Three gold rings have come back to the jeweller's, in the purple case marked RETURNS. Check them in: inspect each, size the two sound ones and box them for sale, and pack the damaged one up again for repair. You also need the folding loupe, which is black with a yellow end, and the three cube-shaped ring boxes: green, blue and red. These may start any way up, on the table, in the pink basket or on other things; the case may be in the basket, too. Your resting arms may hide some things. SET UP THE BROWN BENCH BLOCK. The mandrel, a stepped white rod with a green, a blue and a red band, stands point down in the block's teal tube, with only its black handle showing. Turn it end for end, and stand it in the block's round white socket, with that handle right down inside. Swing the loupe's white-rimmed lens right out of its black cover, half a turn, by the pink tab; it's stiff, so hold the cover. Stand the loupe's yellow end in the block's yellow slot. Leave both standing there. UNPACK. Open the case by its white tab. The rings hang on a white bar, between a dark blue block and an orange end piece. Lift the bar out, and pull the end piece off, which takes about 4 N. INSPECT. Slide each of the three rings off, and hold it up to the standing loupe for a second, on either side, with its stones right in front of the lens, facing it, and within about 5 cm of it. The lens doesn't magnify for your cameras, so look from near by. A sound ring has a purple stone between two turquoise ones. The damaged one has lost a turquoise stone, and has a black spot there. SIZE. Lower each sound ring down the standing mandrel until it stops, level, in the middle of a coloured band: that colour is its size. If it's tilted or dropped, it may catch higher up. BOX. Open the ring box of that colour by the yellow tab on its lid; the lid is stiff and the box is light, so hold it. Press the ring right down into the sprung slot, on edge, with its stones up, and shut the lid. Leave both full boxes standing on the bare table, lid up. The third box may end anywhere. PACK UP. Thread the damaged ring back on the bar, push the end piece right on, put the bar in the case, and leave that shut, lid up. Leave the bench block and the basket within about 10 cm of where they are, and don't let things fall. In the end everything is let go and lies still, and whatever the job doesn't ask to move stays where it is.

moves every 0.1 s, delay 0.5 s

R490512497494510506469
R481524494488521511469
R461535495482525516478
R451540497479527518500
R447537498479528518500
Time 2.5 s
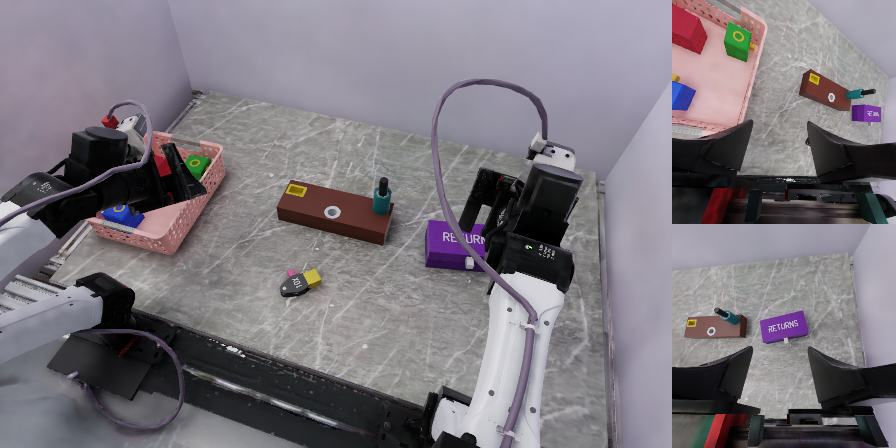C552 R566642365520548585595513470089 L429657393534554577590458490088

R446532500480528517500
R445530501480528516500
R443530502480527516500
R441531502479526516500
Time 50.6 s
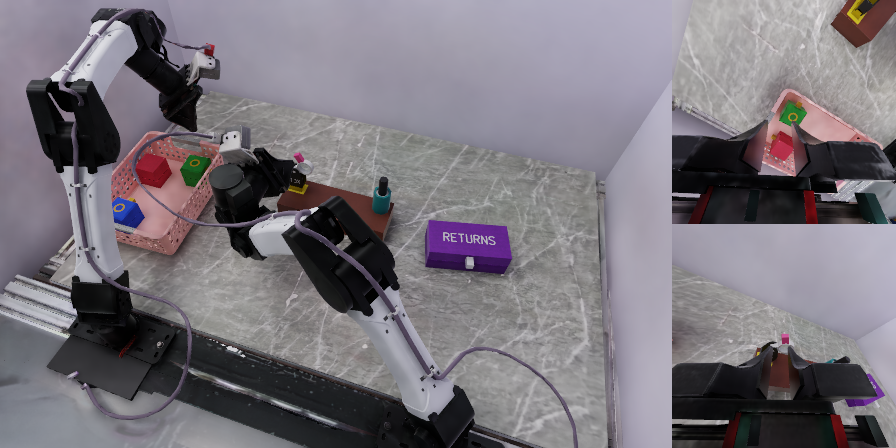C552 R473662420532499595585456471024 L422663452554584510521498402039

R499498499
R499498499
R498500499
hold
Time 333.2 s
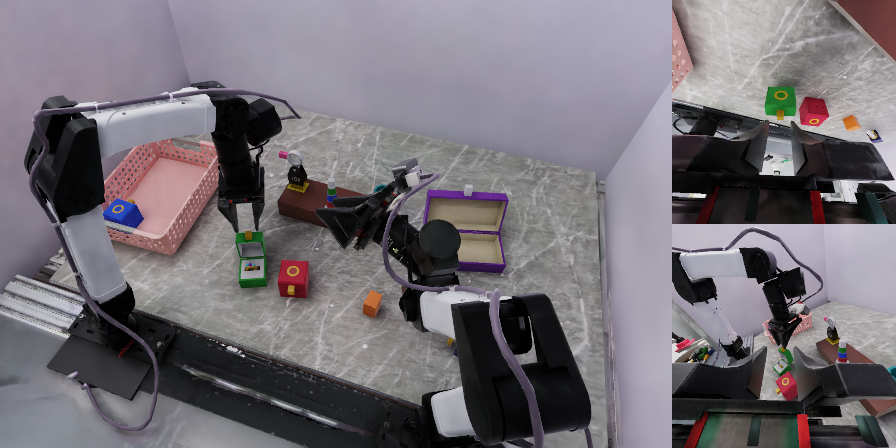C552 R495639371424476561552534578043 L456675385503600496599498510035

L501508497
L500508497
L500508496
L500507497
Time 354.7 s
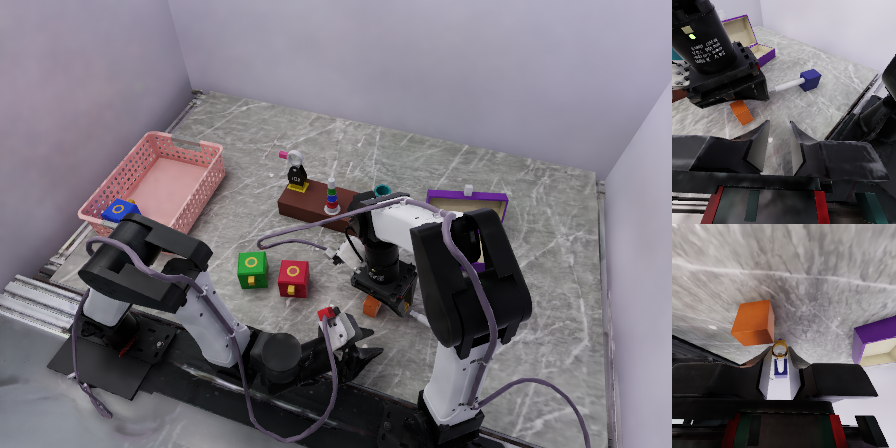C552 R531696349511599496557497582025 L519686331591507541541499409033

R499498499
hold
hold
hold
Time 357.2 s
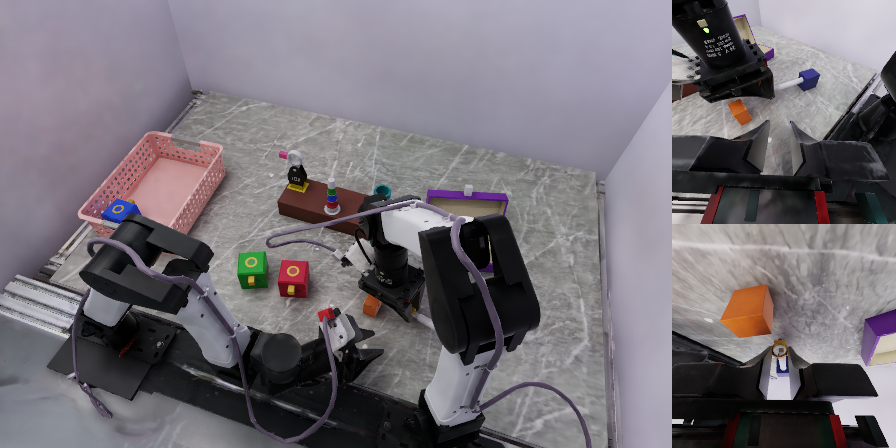C552 R534696346510599494561499579025 L519687331591508541541500409033

R500501502
R500501502
hold
hold
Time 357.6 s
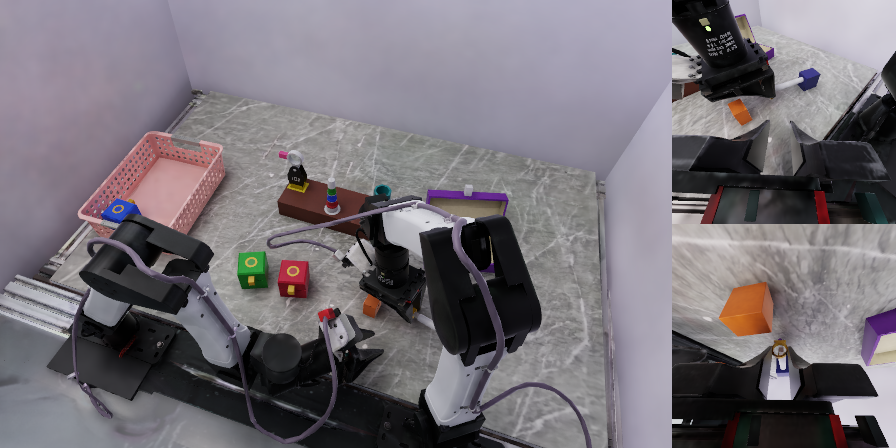C552 R534696346510599494561499580025 L519687331591508541541500409033

R502500500500500499490
R504500499
R506500498
R507499497
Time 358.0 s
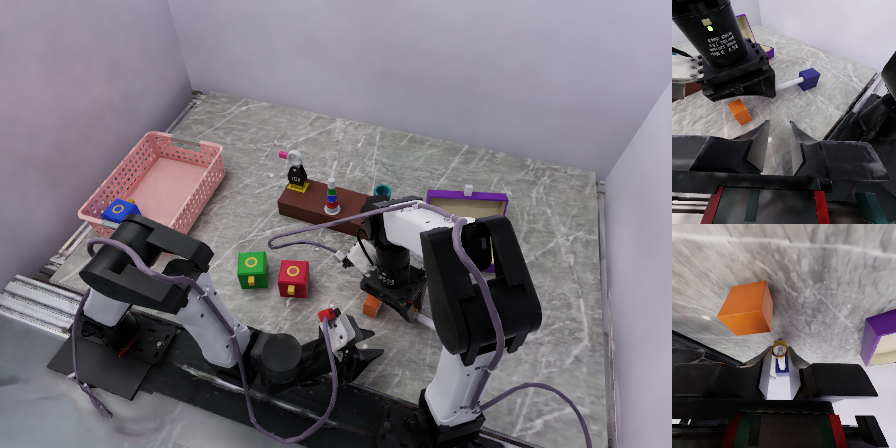C552 R535696346510599494560499580025 L519687331591508541541500409033

R507499497
R507498497
R507498497
R508498497
R508499496
R509499496
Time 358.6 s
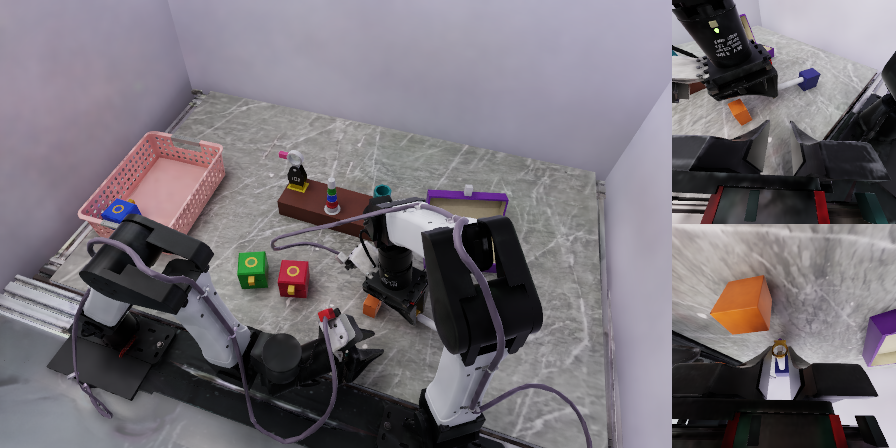C552 R536696345510599493560499580025 L519687331591508541541500409033

R508499495
R508499496
R508499496
R509499496
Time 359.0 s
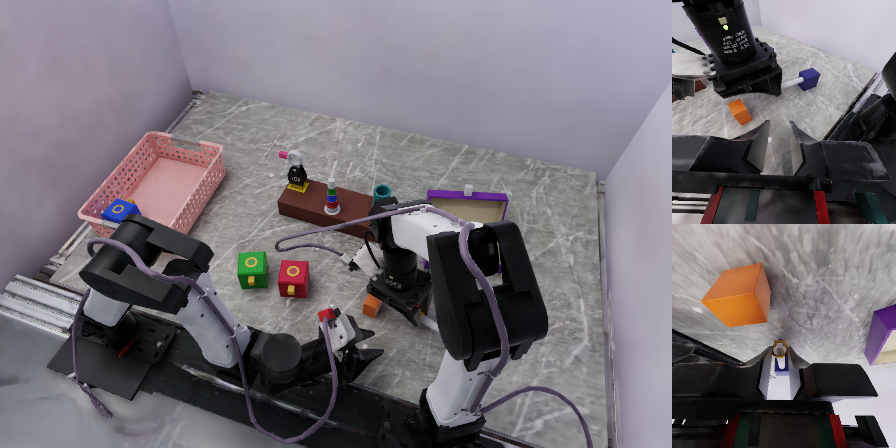C552 R538696344510599493560499580025 L519687331591508541541500409033

R507499497
R504499499
R502499500
hold
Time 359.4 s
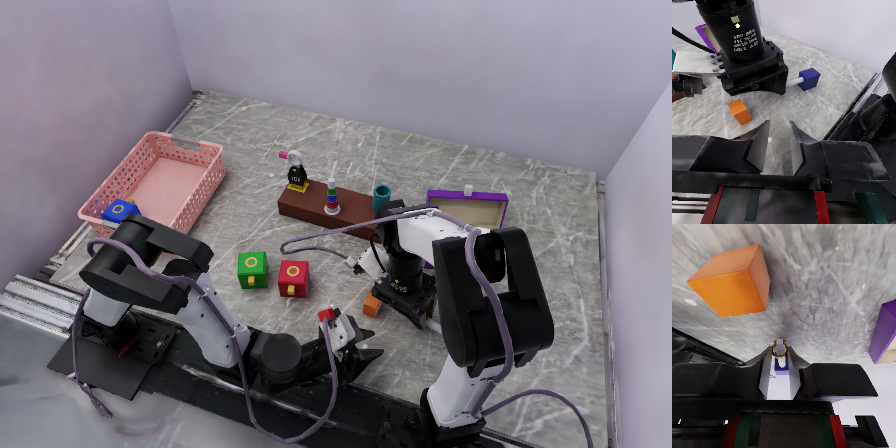C552 R540696342509599493560500580025 L519687331591508541541500409033

hold
hold
R501500501500500499518
R501500501500500499518
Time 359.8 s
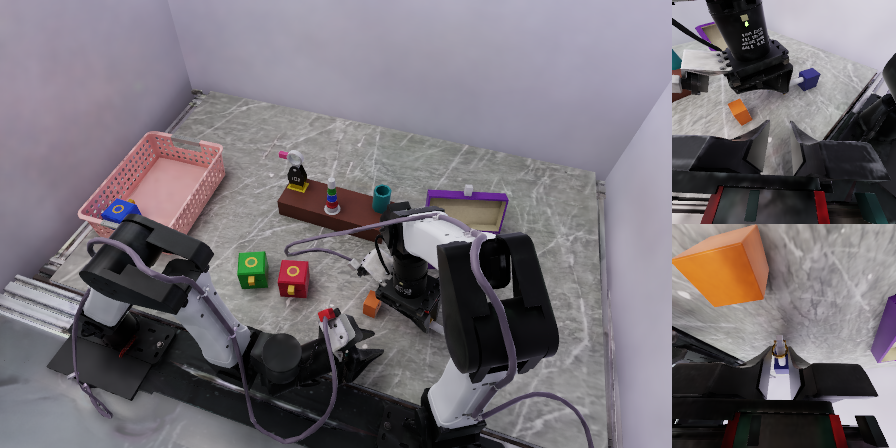C552 R541696341509599494560500580025 L519687331591508541541500409033

R501500501500500499517
hold
hold
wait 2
R498486495498503500500 L494506500504513512525
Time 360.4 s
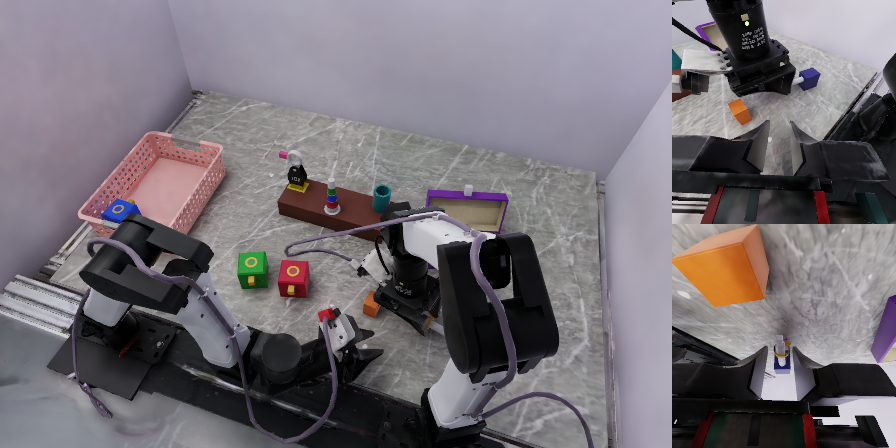C552 R541696341509599494560500580041 L519687331591508541541500409033

R496472489495506500500 L487512501508526523525
R497467492498519500517 L477506508509538531518
R499466495502533500517 L473494516508545532500
R502477493503544500512 L474489518505549528500
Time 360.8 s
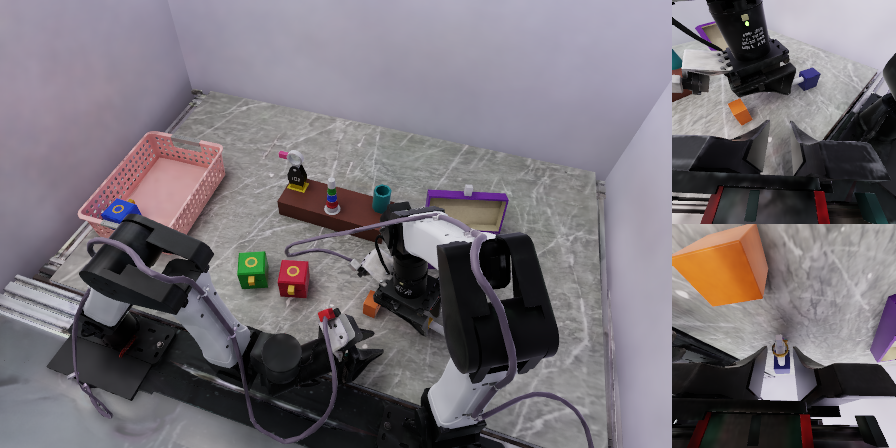C552 R542696341510599494560499580041 L519687331591508541541500409033

R505487491502550500500 L473494515502553526500
R505493490502553500500 L483512518497551522500
R504495491502553500500 L495520522492548518500
R504495493503553501500 L508521524490540513500
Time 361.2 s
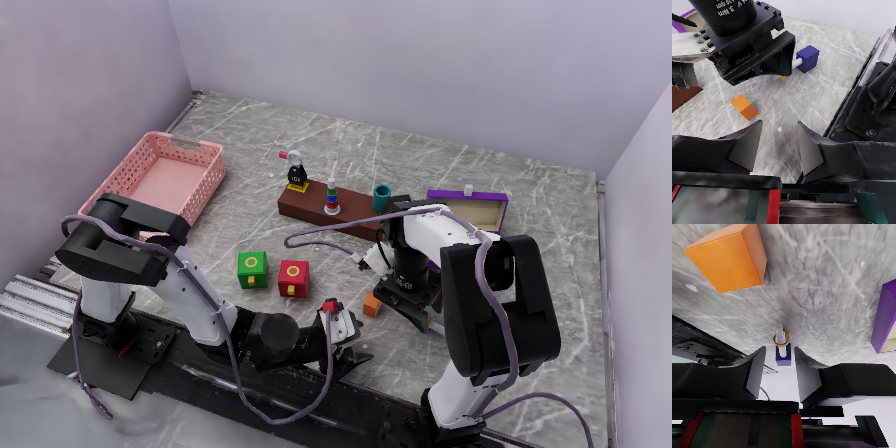C552 R541691341510599493565499576052 L514688334594524524522511403057

R504495493503553501500 L512525523489533510500
R503494494504553501500 L506521506492525507500
R502494493504553501500 L500512493494518504500
R502495493503553501500 L497503486496513501500
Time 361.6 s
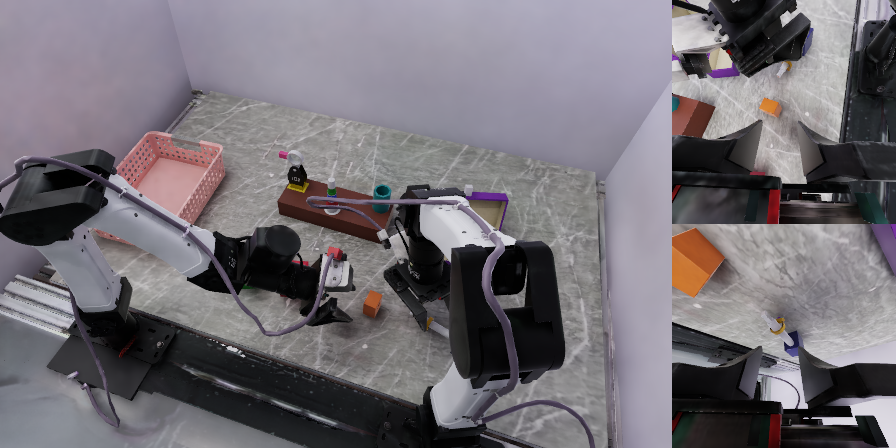C552 R544687340509599492591495541058 L509683348590543490483512402057

R502497491502553502500 L501497489497509498500
R503499489501553502500 L504495493498507498500
R502499488501553502500 L505495495498505498500
R502498489502553502500 L505496496499504498500
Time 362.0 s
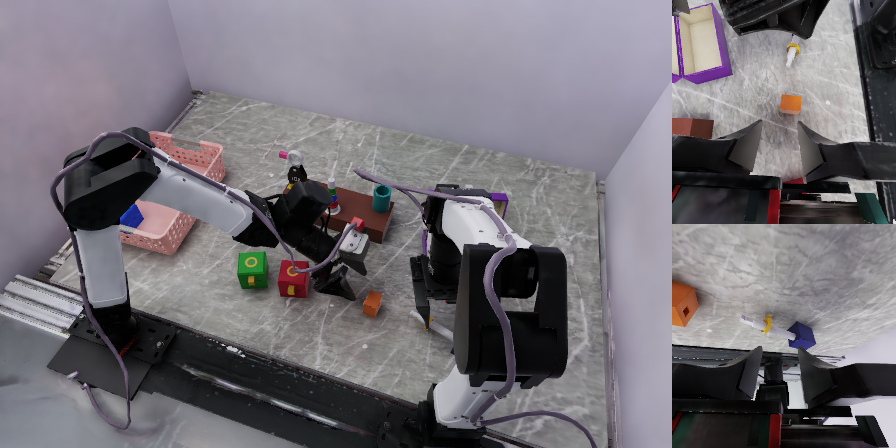C552 R548687339507599492599492493058 L512690359579551467461501408057

R502498491502553502500 L503499498
R503499491502553502500 L500503499
R503499491502553502500 L500503500
R503500491502553502500
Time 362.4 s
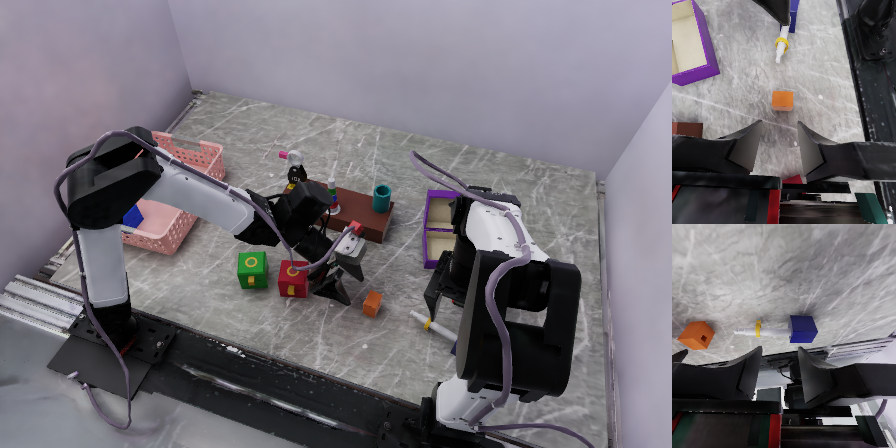C552 R551686338504600494584493446058 L511690357577550460455499411057

R503499492502553502500
R504499492502553503500
R504499492502554503500
R504500491502551503500
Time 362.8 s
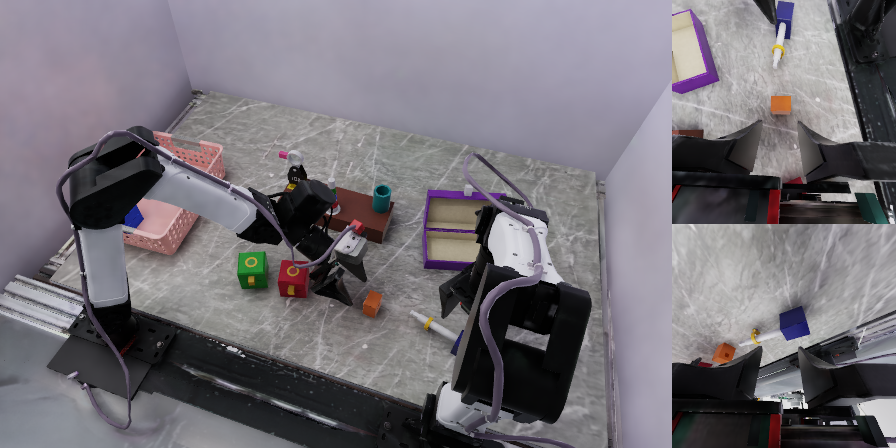C552 R555686336503600496548495413058 L512690356576549457452498412057

R503500491502549503500
R503500491502544503500
R502500491501540503500
R499501494500528504500
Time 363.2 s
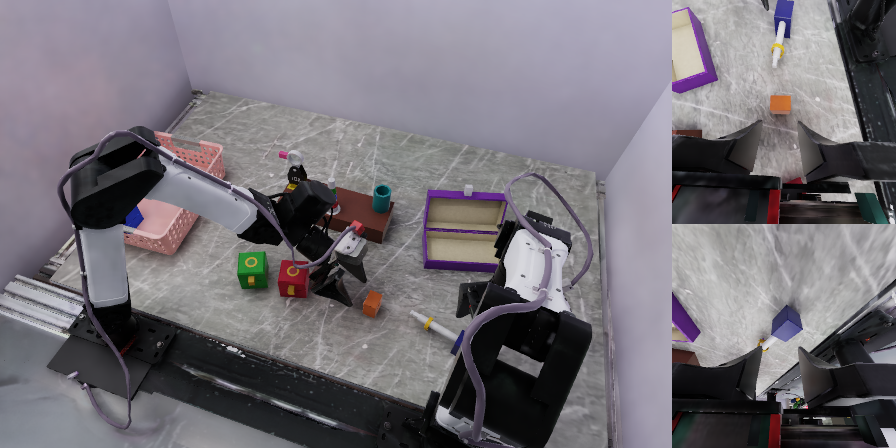C552 R559685334502600499501499400058 L512690356576549457452498412057

R496501496499517504500
R494502497499509504500
R494502497499506504500
R493502497499504504500
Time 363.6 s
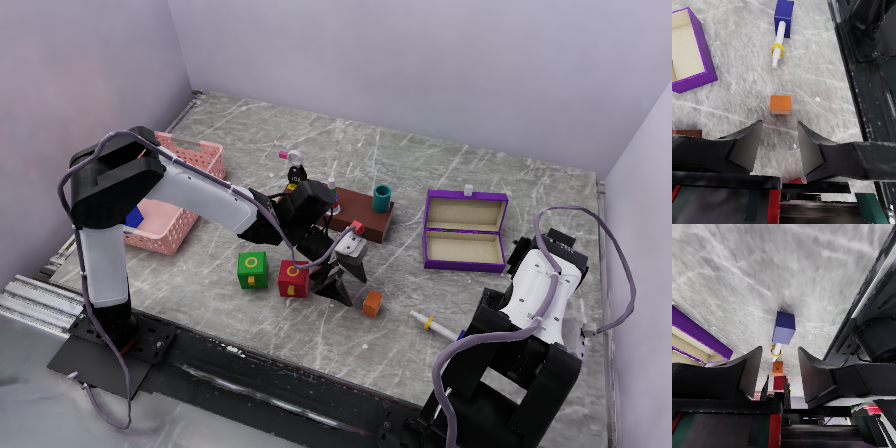C552 R563685332504600502458503409058 L512690356576549457452498412057

R494502497499504504500
R494501497499503504500
R496501497499502503500
R497500498
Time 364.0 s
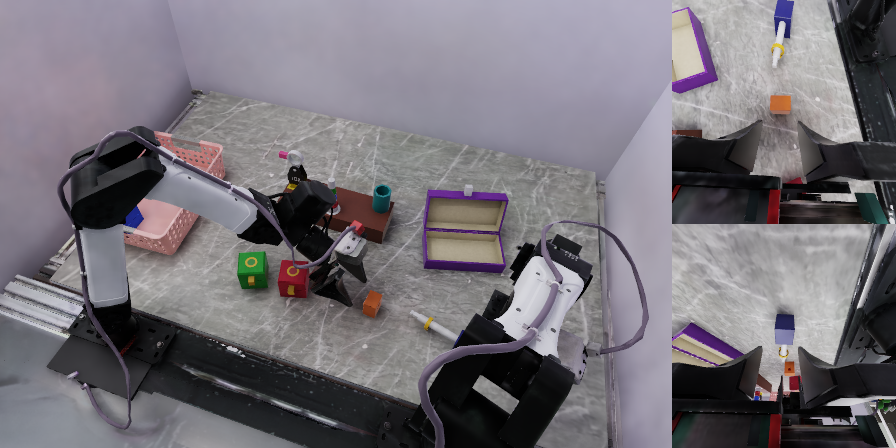C552 R564685331504600502444504417058 L512690356576549457452498412057

R499500499
hold
hold
hold
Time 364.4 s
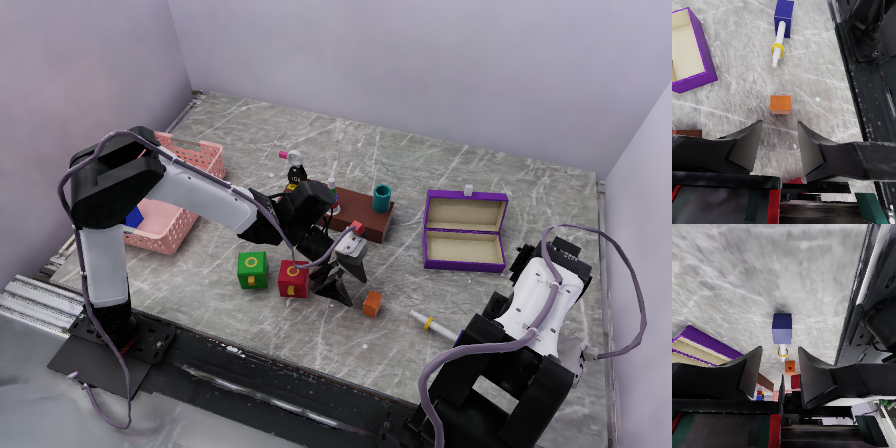C552 R563685330502600502441502419058 L512690356576549457452498412057

R502508502501499499500 L507502497
R502514504 L513505494
R503519505502498498500 L517506491500499499500
R505514508502498498500 L514507491
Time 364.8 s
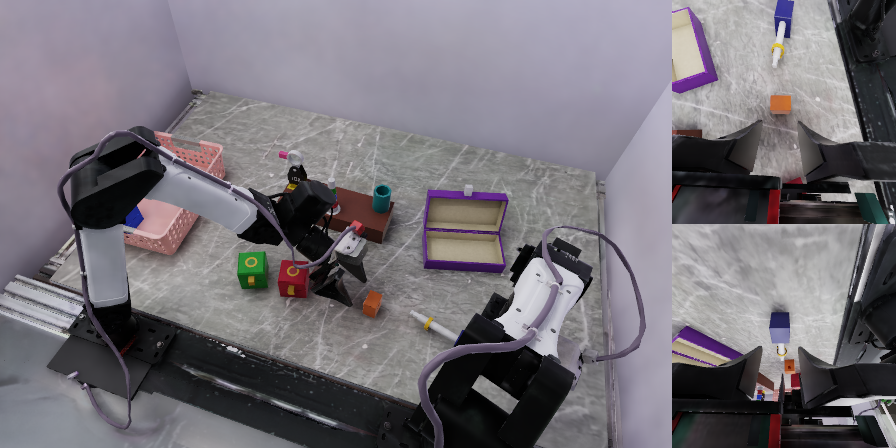C552 R562685330500600501440501420058 L512690356576549457452498412057

R506512508502498498500 L510508492
R505511508502498498500 L509506495
R504512505 L509506496
R502512504 L509506495499500501500
R503511504 L509506494
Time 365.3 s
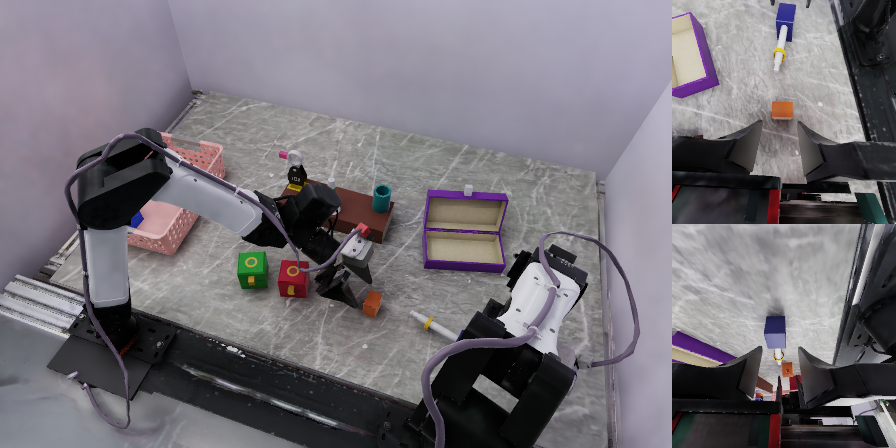C552 R561689329499600500440499420058 L515691355576549458452499412057

R503511504501498499500 L509506494
R503509504 L506506494
R503506504 L503506495
R503503505 L502504497
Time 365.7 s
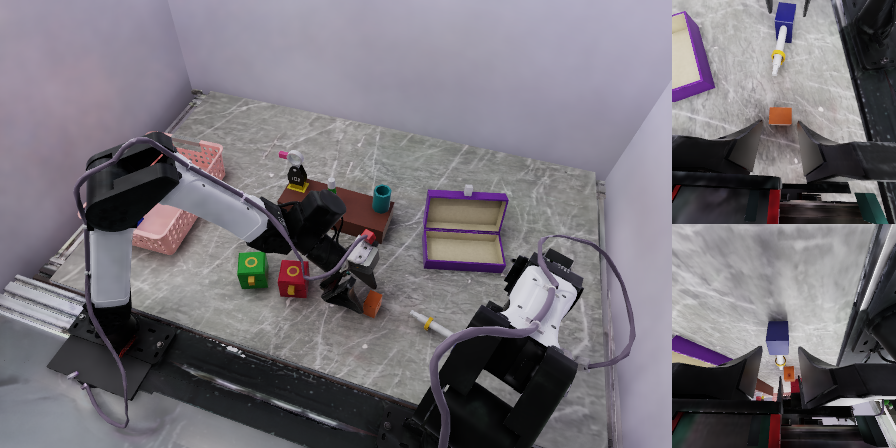C552 R562692329500600501440500420058 L517692354577549458453499412057

R503502504 L502503498
R502502504 L502502498
R502502504 L501503498
R502502503 L501502498
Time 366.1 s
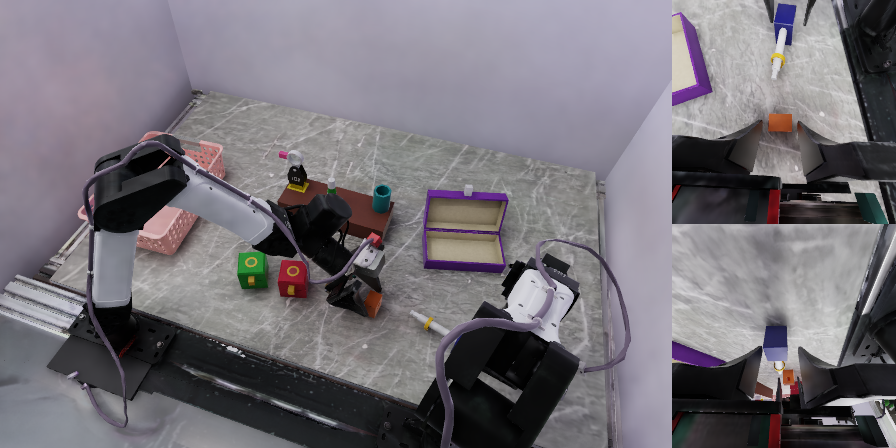C552 R561694329499600500440500420058 L519694352576549458452499412057

R501502502 L500502498
hold
hold
hold
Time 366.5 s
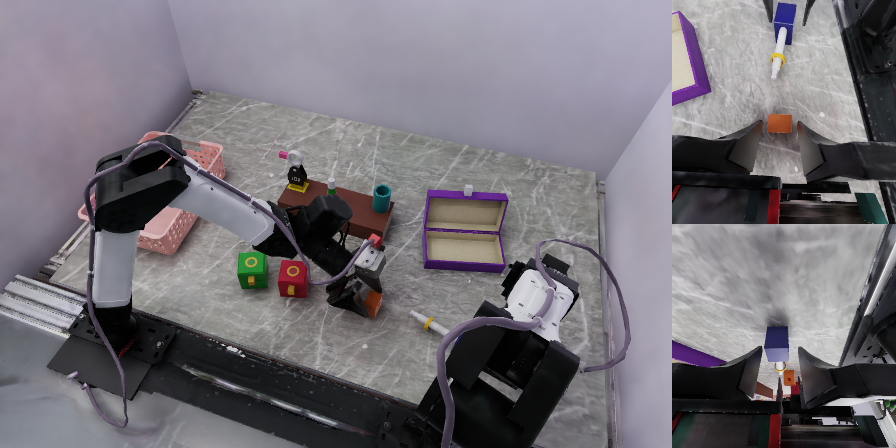C552 R562695330500600501440500420058 L520694352576549458453499412057

hold
R500500499499500500460 L500500500500501500460
R500500499499500500460 L500500500500501500460
R500500499499500500460 L500500500500501500460
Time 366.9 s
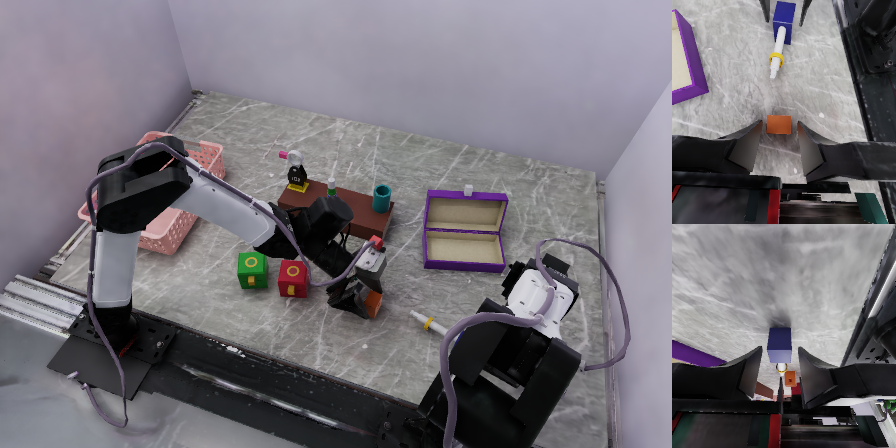C552 R562695330500600502441501419058 L520694352576549458453498412057

R500499500500500500468 L499500500500501500467
R501499500500500500467 L499500500500501500467
R501499500500500500467 L499500500500500500467
hold
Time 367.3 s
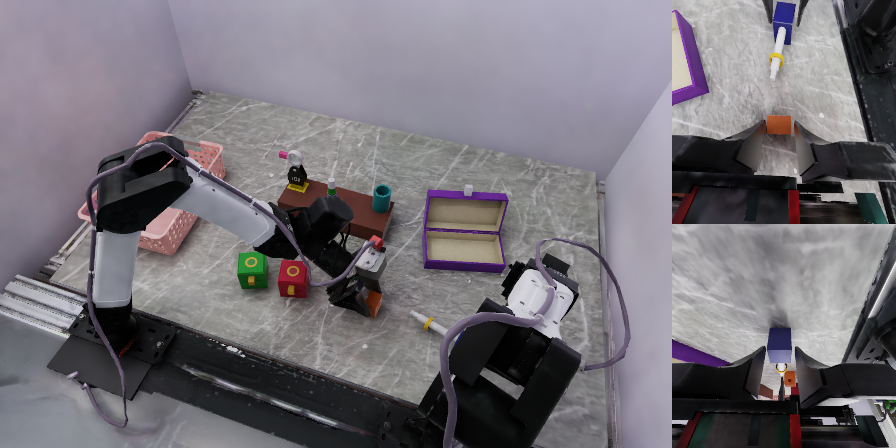C552 R562695330500600502441502419047 L520694352576549458453498412047

hold
hold
hold
L507502496500504501490
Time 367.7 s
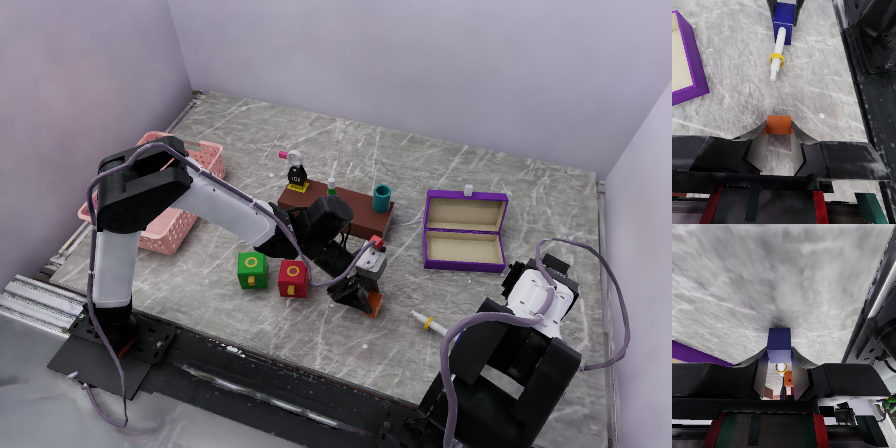C552 R562695330500600502441501419034 L520694352576549458453498412034

L514504492500508502490
L522503491500510502490
L521502489500510502490
L515502487499509502490
L506502489498507502490
L504502490498506502490
L504502491498506502490
L506501492499505501490
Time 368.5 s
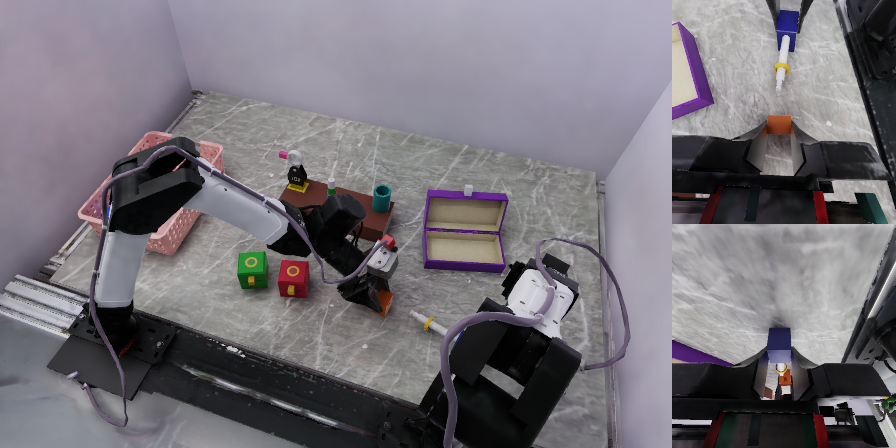C552 R562695330500600501442501419034 L526694352575549456449500414034

L507501491499505501490
L505501490499505501490
L506500490499506501490
L505500491499505501490
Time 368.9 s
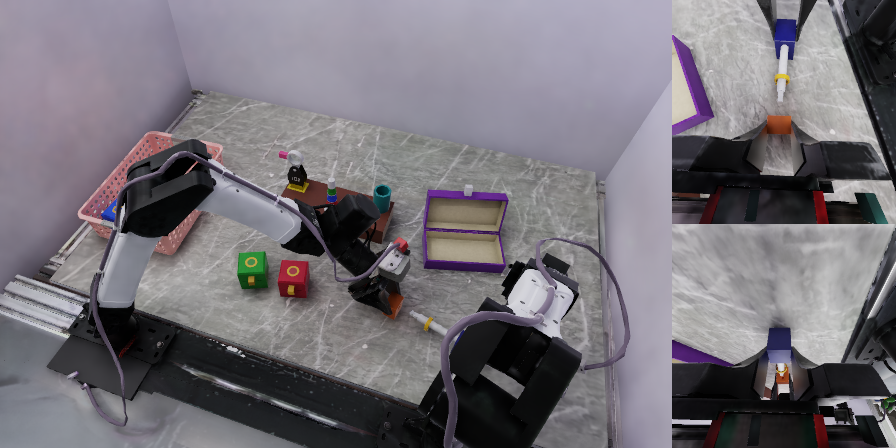C552 R562695330500600501442501419034 L530694351573549452445500416034

L502500492498505501490
L499501493498504501490
L497501493498503501490
L497501493498503501490
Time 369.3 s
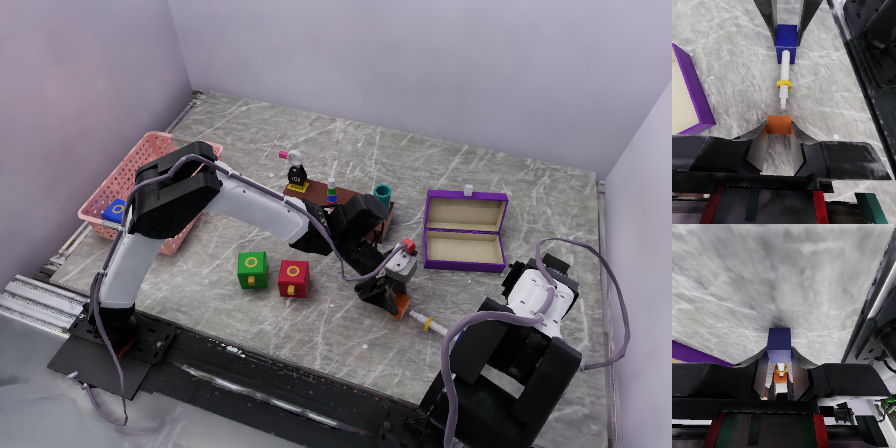C552 R562695330500600501442501419034 L533694350572549451443500418034

L498501494499503501490
L498501494499503501490
L498501494
L499500495
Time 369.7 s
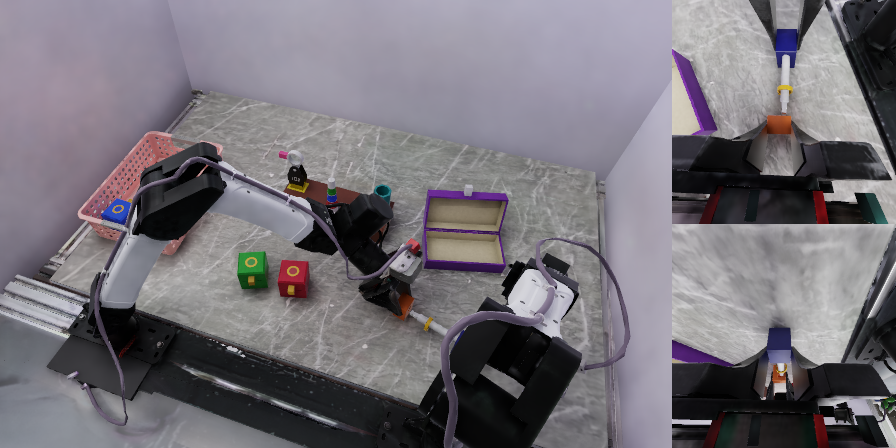C552 R562695330500600501442501419034 L534694350571549449442500419034

L499500497
hold
hold
hold
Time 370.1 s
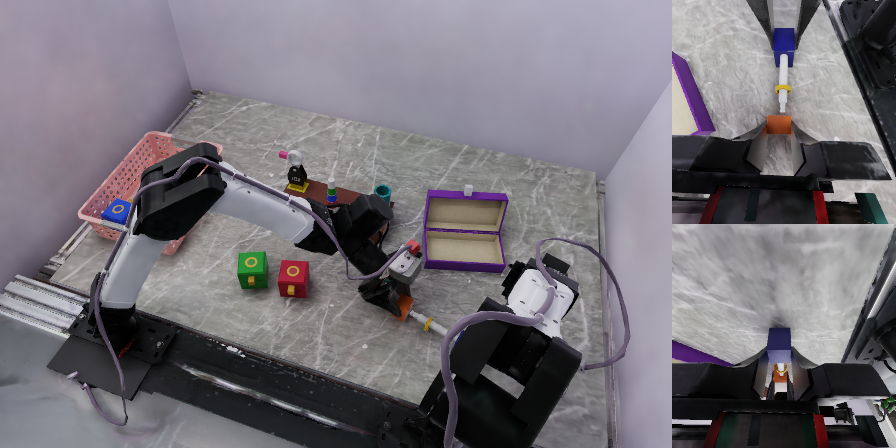C552 R562695330500600501442501419034 L534694349570549448441500419034

hold
L501500500500498501490
L502499500500496502490
L504499500500496502490
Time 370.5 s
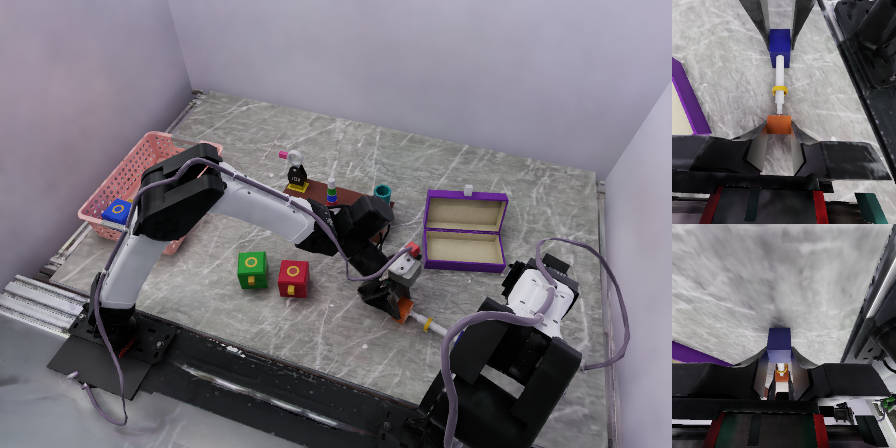C552 R562695330500600501442501419034 L534694348569549447439499420034

L506499500501497501490
L504499500501497501490
L502501498501497501490
L502501498501497501490
L504500498501497501490
R499500502 L506500498501497501490
R499500502 L508500497501497501490
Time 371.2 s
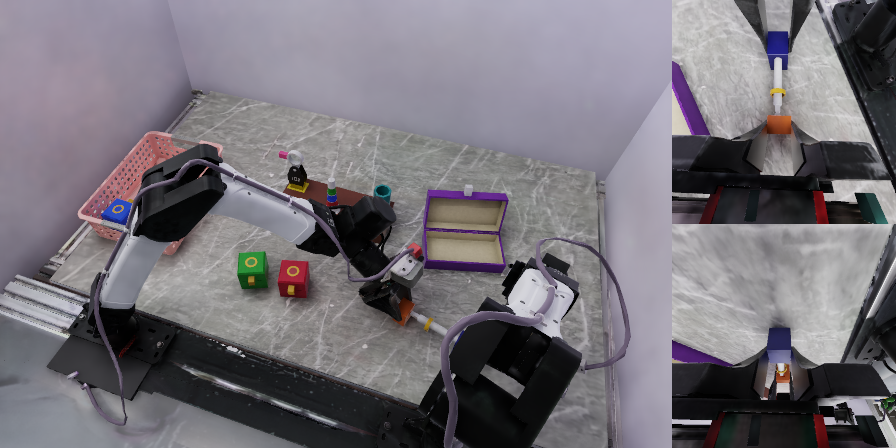C552 R562695330500600501442501419034 L534694347568549446439498421034

L510500496
R498501501 L510499495
R498501501 L512499494
R497501501 L513499492
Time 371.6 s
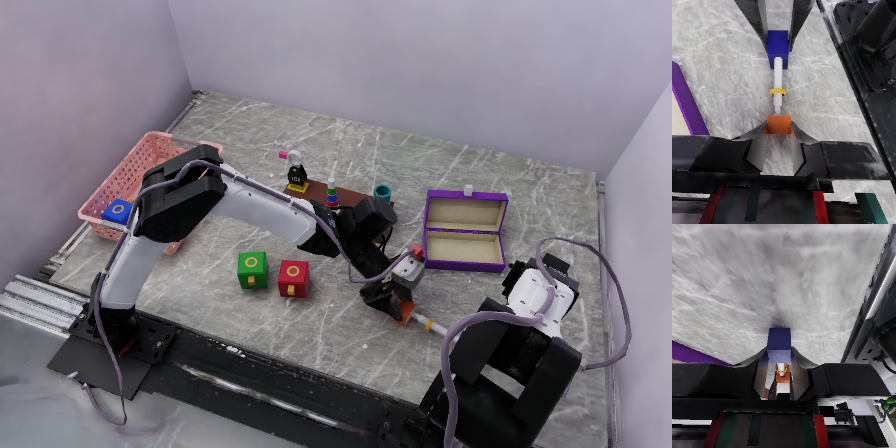C552 R563695330501600500442501419034 L535694347568550447440498420034

R497501501 L513499492501499497490
R496501501 L514499491502499497490
R496501502 L515499489502500496490
R496501501 L515499489502500496490
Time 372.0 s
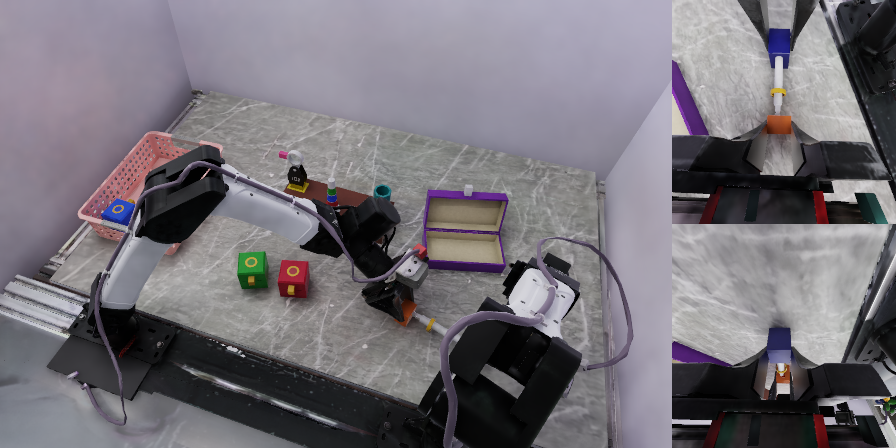C552 R563695330502600500441501419034 L535694347568551448441497420034

R496501501 L514499489502500495490
R494501501 L513499489502500495490
R494501501 L513499490502500495490
R494501502 L513499489502500495490
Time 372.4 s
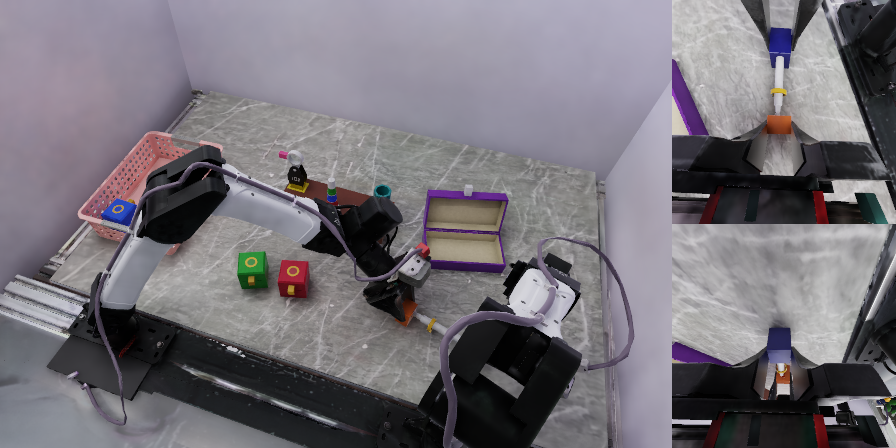C552 R564695330502600500441501419034 L536694347568552448441495419034

R494501501 L513499489502500495490
R494501501 L513499489502500495490
R494501501 L513499490502500495490
R494501502 L510500493502500495490
R494501501 L508500497502500494490
R494501501 L506501499502500494490
R494501501 L504501501502500494490
R494501502 L503502503501500494490
R494501501 L501502505501500494490
R494501502 L500502507501500494490
R494501501 L499502507502500494490
R494501501 L499502506502500495490
R494501501 L500502504502500496490
